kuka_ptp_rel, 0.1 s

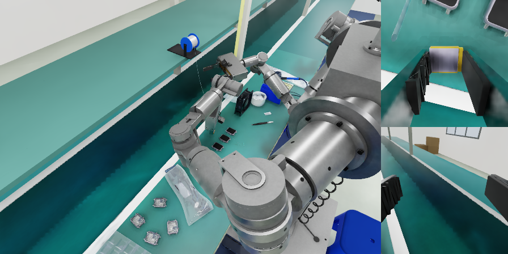R joints 112 -103 -63 -106 46 80 -70, 499 -128 281, 56 82 -10, 82 -55 12, 77. L joints 20 99 0 -63 -71 90 73, 395 -10 52, 1 -2 -100, -30 96 -2, 27. Camera 23 741 904, 39 -59 -71, -83 -56 0

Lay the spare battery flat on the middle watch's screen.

R: GRIP(78.3)
L: PTP_REL {A1 -0.27, A2 0.62, A3 1.99, A4 -1.99, A5 -0.96, A6 -0.79, A7 2.90}
L: GRIP(21.2)
